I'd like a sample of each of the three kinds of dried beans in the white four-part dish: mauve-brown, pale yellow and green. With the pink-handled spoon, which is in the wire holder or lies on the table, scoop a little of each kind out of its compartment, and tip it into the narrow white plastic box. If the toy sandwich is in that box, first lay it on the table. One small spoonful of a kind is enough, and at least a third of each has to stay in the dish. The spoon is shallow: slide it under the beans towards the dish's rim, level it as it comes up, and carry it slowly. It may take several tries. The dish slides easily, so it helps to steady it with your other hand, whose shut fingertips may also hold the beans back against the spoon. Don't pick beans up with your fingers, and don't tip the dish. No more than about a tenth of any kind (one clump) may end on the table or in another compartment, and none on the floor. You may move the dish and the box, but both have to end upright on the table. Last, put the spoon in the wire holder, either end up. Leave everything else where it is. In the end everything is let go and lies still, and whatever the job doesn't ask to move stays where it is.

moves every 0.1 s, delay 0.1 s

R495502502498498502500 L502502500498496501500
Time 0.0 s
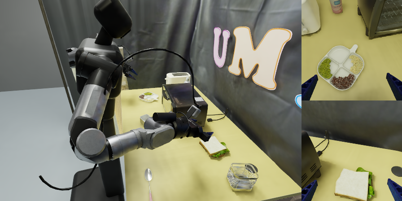C531 R565625399581529551553503415104e451587331 L468624563581558497495501400104e362572524

R489504504497496503500 L505504500497492501500
R486505506496496503500 L505505498497492501500
R486506506496496504500 L505505497497493501500
R486505506496495504500 L505505498497492502495
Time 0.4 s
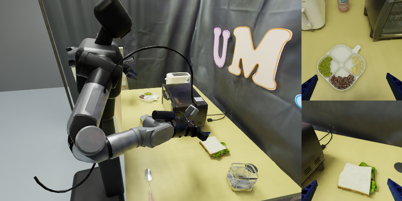C531 R561627401577534553557501418104e452584329 L470626563581559503506497400104e362570524

R486505506496496504500 L505505498496492502495
R485506506496496504500 L506505497496493501500e501501501
R486504506496495503500 L505505498497492501500e501504501
R486505505496495504500 L507504498497492501500
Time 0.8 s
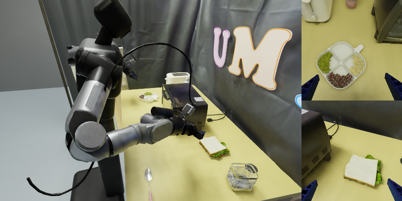C531 R555629403572541556562499421104e453579326 L472628564578561511519492402099e362570525

R486506505496496504500 L507504497497492501500
R486506506496496504500 L508503497497492501500
R486505506496496504500 L507504497496493501500
R486505506496496504500 L507504498496493501494
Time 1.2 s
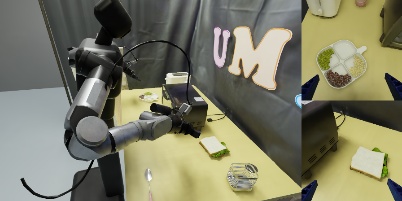C531 R549631405565550557567498426104e456574324 L474631564575564518533487407098e364574525

R485505506496495504500 L507504498497492501494
R485505506496495504500 L508503497497492500500
R486505505495496504500 L508503497496492500500
R486505505496496504500 L507504498496492501500
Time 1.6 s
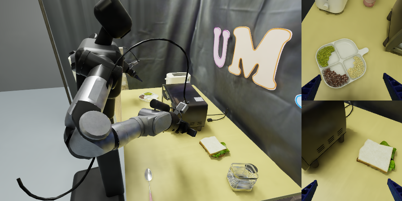C531 R544633407559557558571497430104e459569323 L477633563571566524546483413094e367582524

R486504506496495503500 L507504498497492501500
R486505506496495503500 L508504498497492501500
R486504507496496504500 L508503497496492501500
R486505506496496504500 L508503498496492501494
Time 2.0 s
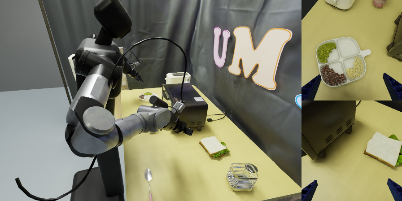C531 R539635408553563557575497434104e461567323 L479634563566569529556480420094e371588524

R486504507496495503500 L507504498497492501494
R486505506496495503500 L507504498497492501500
R487504507497495504500 L508504497496492501500
R487504507496495504500 L508503498496492500500
